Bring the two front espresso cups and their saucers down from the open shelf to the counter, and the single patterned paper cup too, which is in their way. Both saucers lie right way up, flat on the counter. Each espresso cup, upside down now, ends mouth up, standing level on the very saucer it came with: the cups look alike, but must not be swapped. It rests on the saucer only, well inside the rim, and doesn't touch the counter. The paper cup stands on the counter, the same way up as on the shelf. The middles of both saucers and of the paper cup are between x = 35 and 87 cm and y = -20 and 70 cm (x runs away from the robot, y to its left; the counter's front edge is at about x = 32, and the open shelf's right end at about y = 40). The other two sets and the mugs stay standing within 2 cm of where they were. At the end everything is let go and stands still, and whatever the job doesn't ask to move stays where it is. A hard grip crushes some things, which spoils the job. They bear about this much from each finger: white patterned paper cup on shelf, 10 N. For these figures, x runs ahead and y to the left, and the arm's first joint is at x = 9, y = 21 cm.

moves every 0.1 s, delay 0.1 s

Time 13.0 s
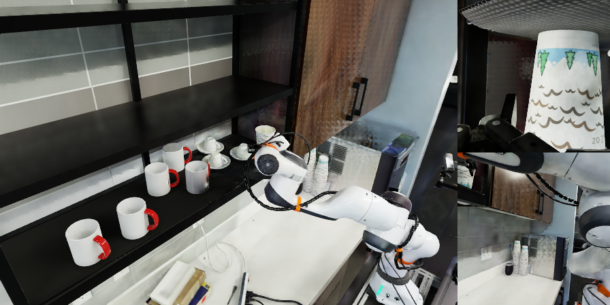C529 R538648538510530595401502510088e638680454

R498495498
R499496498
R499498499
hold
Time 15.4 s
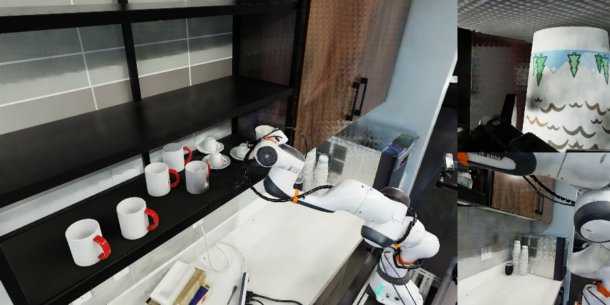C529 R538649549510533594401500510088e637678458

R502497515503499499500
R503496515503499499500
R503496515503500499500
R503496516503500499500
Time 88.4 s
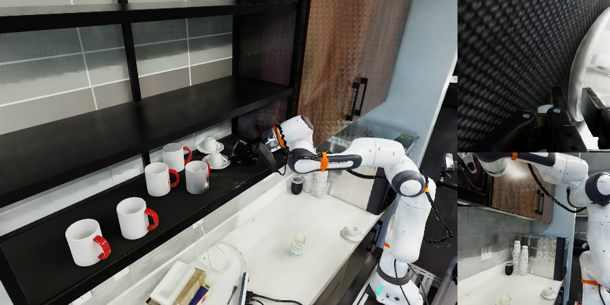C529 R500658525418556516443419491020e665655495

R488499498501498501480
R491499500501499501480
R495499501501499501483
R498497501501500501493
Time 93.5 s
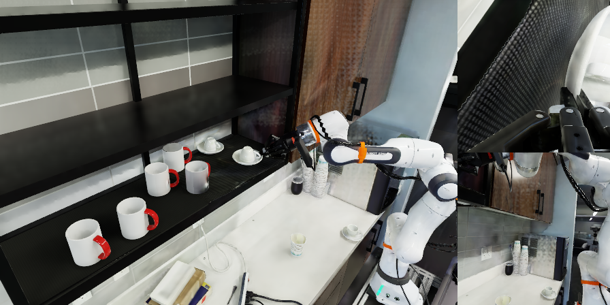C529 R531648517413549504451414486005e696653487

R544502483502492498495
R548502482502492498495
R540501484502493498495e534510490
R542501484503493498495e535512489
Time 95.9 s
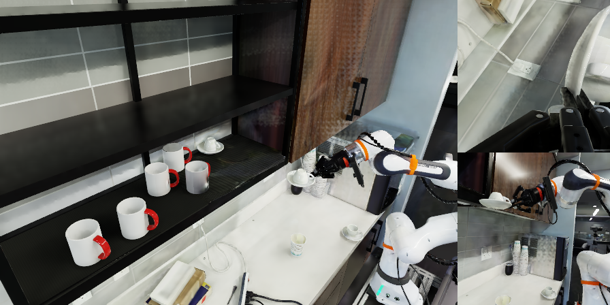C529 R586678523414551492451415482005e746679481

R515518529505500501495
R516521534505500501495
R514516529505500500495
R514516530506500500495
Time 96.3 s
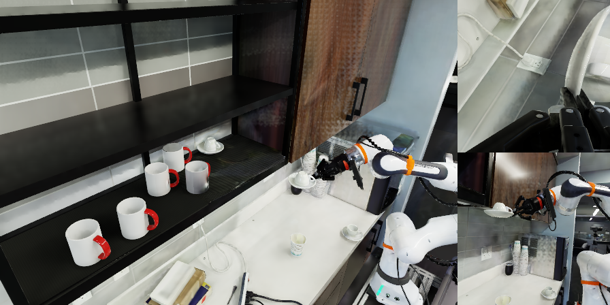C529 R590686531414550492452414483005e748682482

R515517532506500500495
R517520537506500500495
R515516531506500499495e499500495
R516516532506500499495e498499495
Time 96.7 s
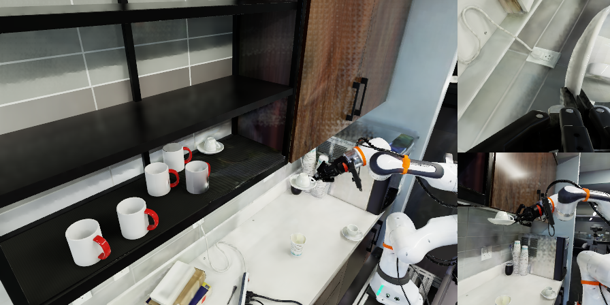C529 R594693539413549492452414483005e749683483

R516517533507500499495
R517521538506500499495
R514516533506500499495
R514517535506500499495
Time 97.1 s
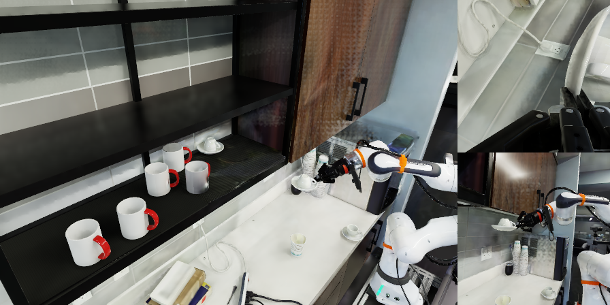C529 R598700547413549492453413483005e750683484

R514519537506500498495
R516523541506500498495
R513518536506500497495
R513518536506500497495
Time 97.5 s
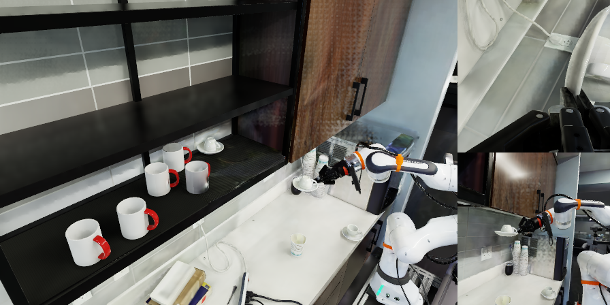C529 R602708555413548492454413483005e750684486

R514519538506500497495
R515521543506499498495
R513515538506499498495
R513515539506499498495e489487512
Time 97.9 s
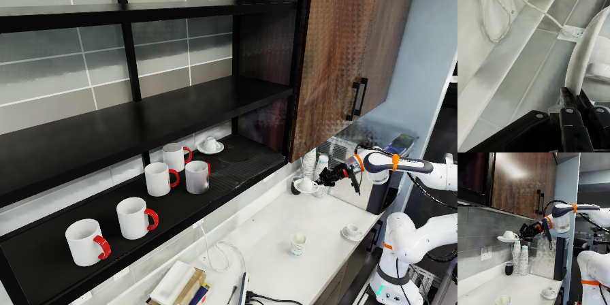C529 R606715562413548492453413483005e750683488

R513515540506499498495e489486514
R516518544506499498495
R513513538506499498495
R514514538506499498495
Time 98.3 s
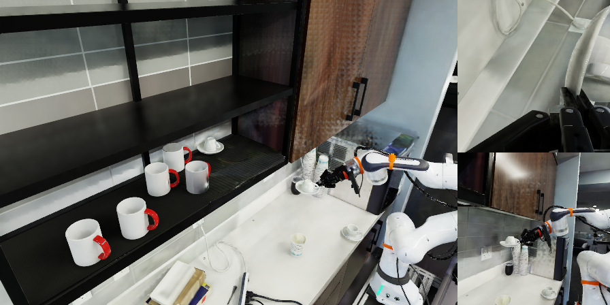C529 R610723570413548493454413483005e749682491

R516516539506500497495
R520520542506500497495
R518515537505500497495
R520516536505500497495
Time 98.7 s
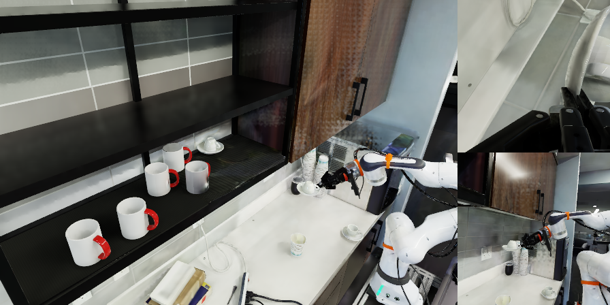C529 R615732579413548494453413483005e748681495

R522517536506500497495
R526521538506500497495
R523516533506500497495
R525516533506500498495
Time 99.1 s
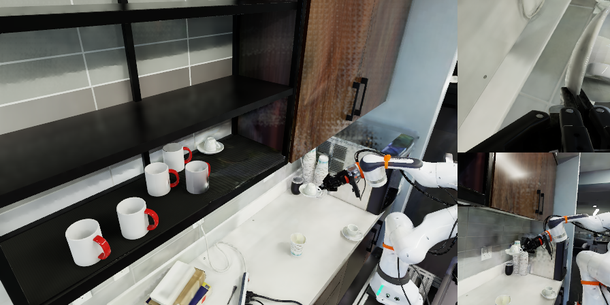C529 R620740586413548495453413484005e748681498

R527518533506500497495
R531522534506501497495
R526516530506500497495
R528517529505501497495
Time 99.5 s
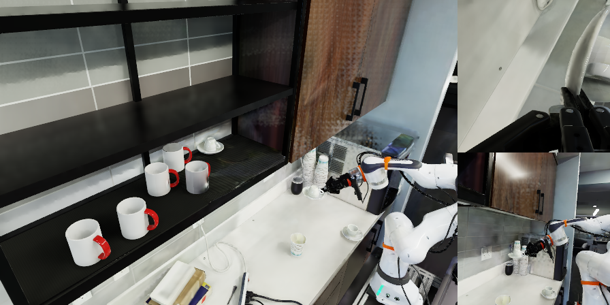C529 R627748592412548497453413485005e749682501

R531518529505501497495
R536522530506501497495
R531517527506501497495
R533517526506501497495
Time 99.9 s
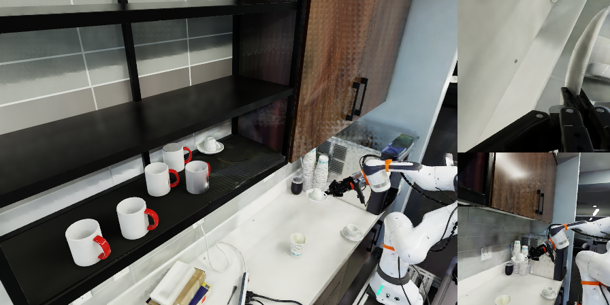C529 R634756596412548500452413487005e750684502

R535518525506502497495
R539521526506502497495
R534516523506501497495
R535516523505502497495
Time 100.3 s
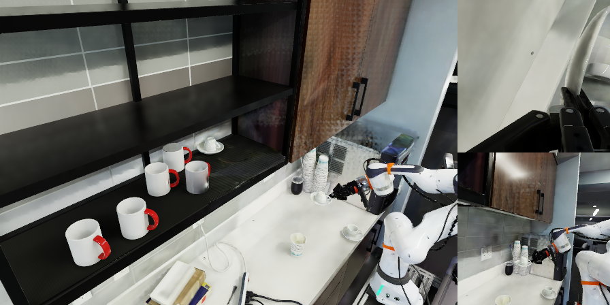C529 R642764599413548503452413488005e751686502

R537517523505502497495
R541520523506502497495
R536515522506501497495
R538516522506502498495
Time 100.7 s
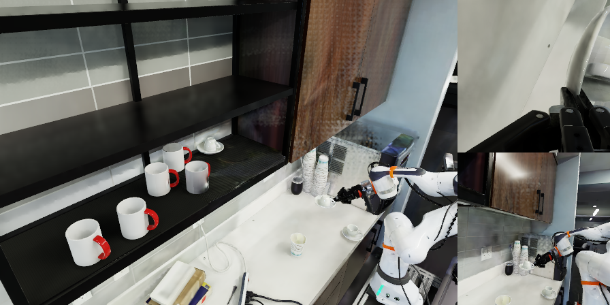C529 R651772602413549506451414490005e752687502

R539517523506502498495
R542520524506502498495
R536514522506502499495
R537514523506502499495
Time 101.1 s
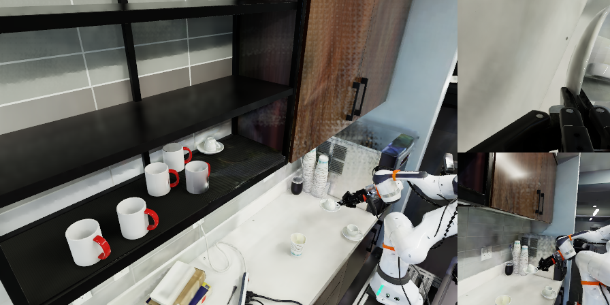C529 R660781604414550509449414492005e754689503

R539515524506502499495
R543519525506503499495
R537514524506502499495
R538515524506502499495
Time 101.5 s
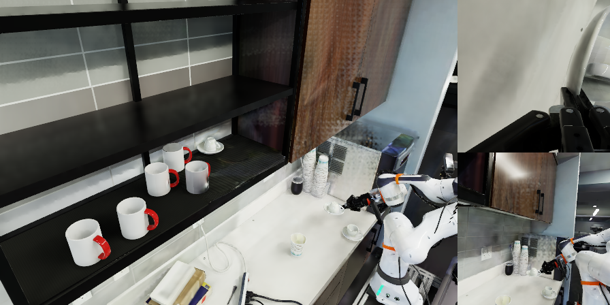C529 R668789606414550513449414495005e756693503

R540516524506502499495
R545520525506502498495
R540514523506502499495
R541515523506502499495
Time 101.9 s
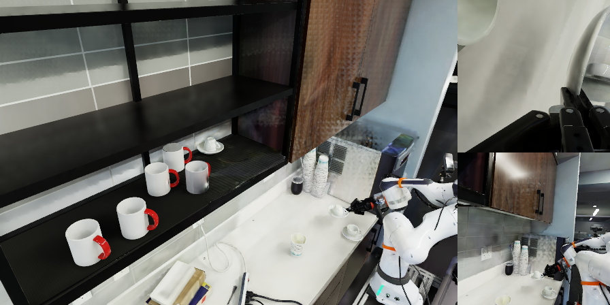C529 R676796609415550516449414497005e758697504

R542516524506502499495
R547520524506502498495
R541515523506501498495
R543515522505502498495
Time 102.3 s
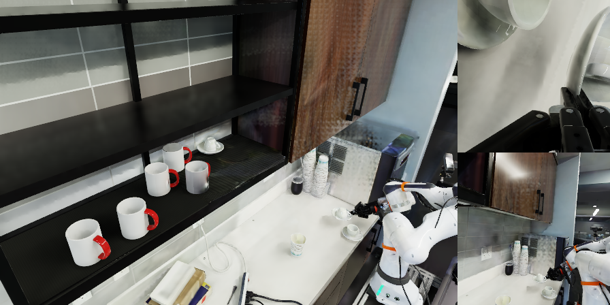C529 R685804611416550520449414499005e760702505

R546515523505502498495
R551518523505503498495
R545512521506502498495
R544508520506503499495
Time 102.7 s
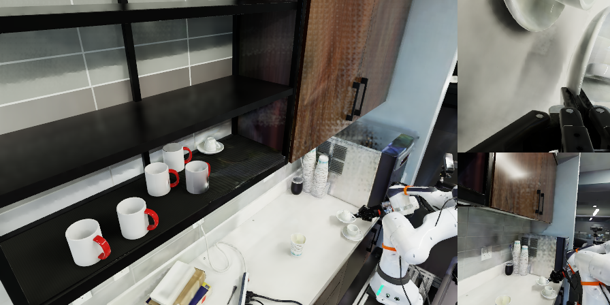C529 R693812614417551524448414502005e762707506

R543504518506504499495
R543502517505504498495
R542499516505504497495
R537496515506503497495
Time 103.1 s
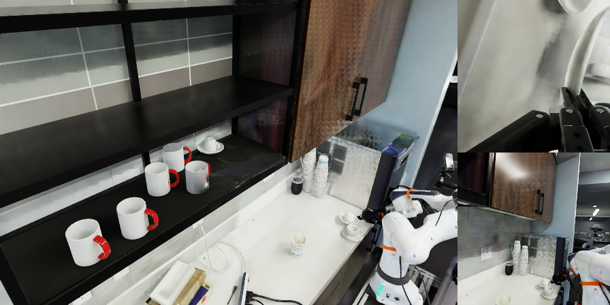C529 R700817616418550528449414505005e763711506

R531496513506502497495
R527497511506501497495
R524498509506501497495
R523499509506500497495
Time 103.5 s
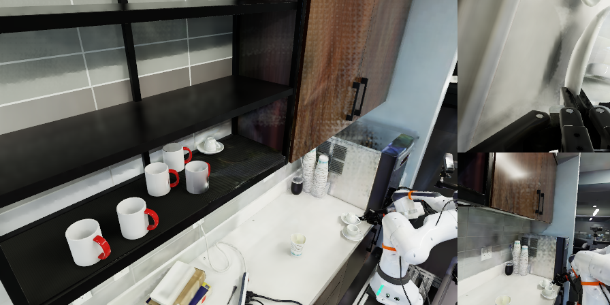C529 R703820617419550530449414506005e764713505

R523499509506500497495
R523499509506500497495
R523498510506500496495
R523496511506499496495
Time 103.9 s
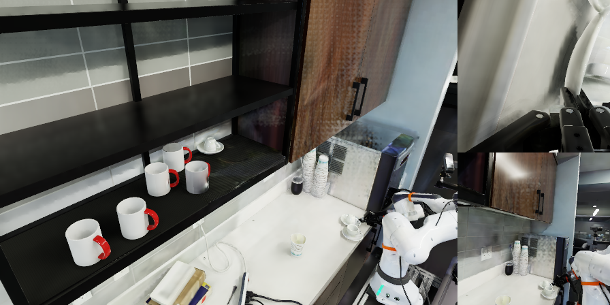C529 R703822616419549531450414507005e764714505

R524495510506499496495
R524494510506499496495
R524494509506499495495
R524494509506499495495
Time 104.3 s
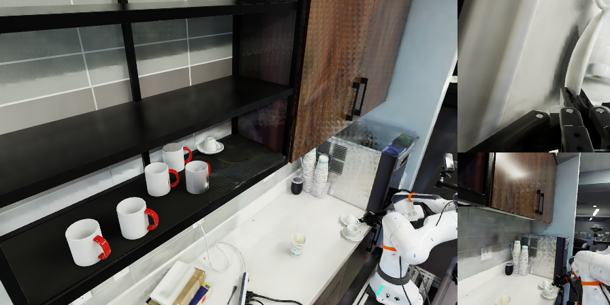C529 R703822616419549531451413507005e765715505

R524493509506499495495
R520493508505499497495
R513492505504499499495
R506492502
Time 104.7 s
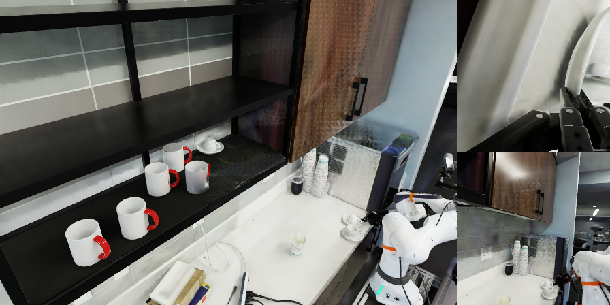C529 R708823618421551533447415503005e765715505

R500493501
R497494500
R496497500
R497499500
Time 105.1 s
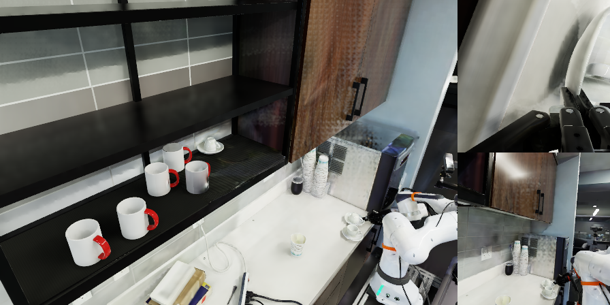C529 R709821618420551533447415501005e765715504

hold
hold
hold
hold
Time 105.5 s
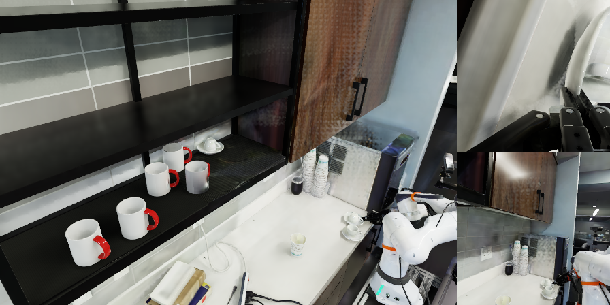C529 R709821618420550533448415501005e765716504

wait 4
R500501501
R500502501
R500504501
R500505501
R500505501
R500505500
R500504500499500499514
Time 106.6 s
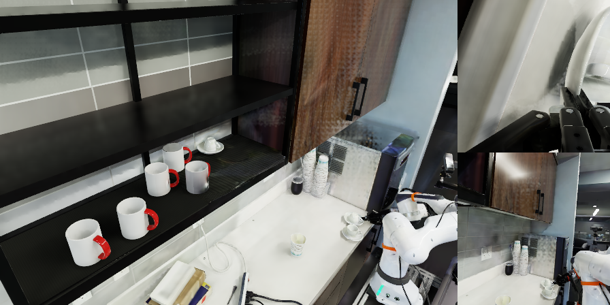C529 R709821619420549534448415501005e765716504

R500504500499500499509
R500504499499500499509
R500504499
R500504499
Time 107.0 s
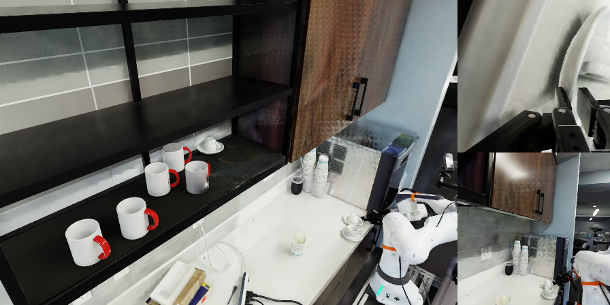C529 R709821619420549534448414501014e765717504

R500504499
R500504500
R500503500
R501502501
hold
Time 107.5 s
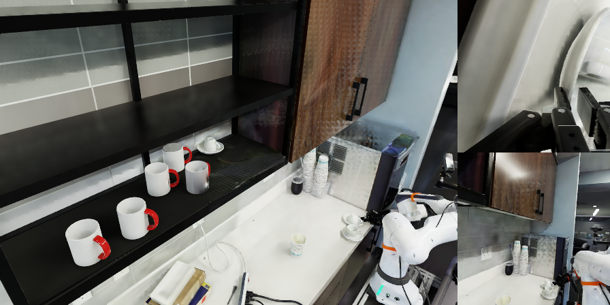C529 R709822619420549533448415501015e765717504

hold
R506497498499500499508
R511494495499500499508
R517490492497502501506
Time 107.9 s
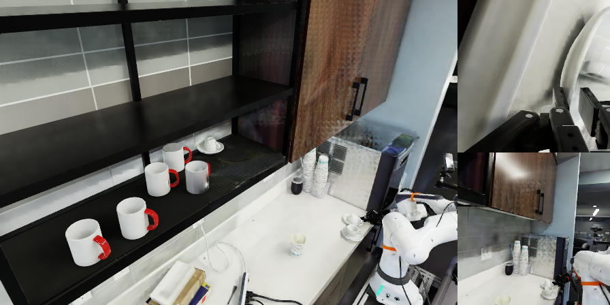C529 R709822619420550533448415501020e765717504

R521485487495503502500
R517485485491506506508
R512485486488508510508
R506486488485510513505
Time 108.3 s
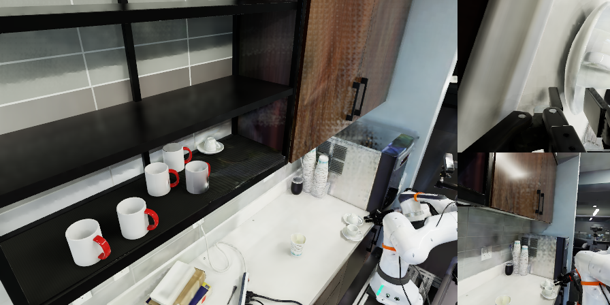C529 R714821617420550534449414508028e765715502

R502487490483512515500
R502488490481512516500
R503488489480512517500
R504488489479512517500
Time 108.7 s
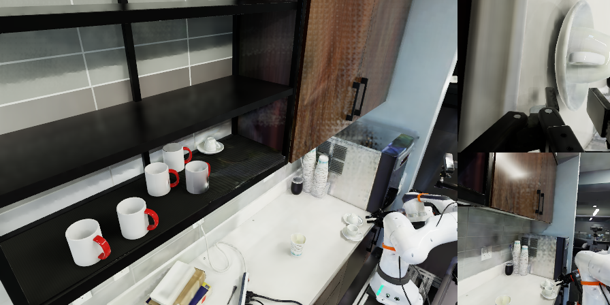C529 R715819615418545535463411527030e765714500

R505488489479512517500
R505488489479512517500
R505488489479511517500
R504488490479511517509
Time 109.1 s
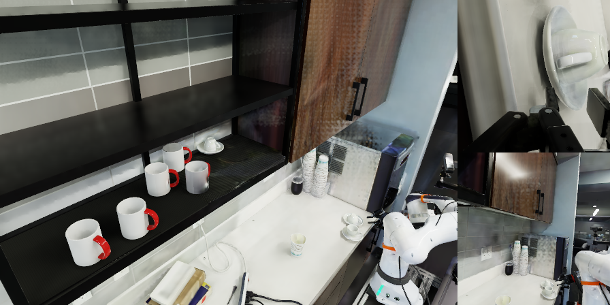C529 R715818613415539536482415548030e765714500

R504488491479511517509
R502488492479510517506
R500488494479510518500
R498489496478509518507
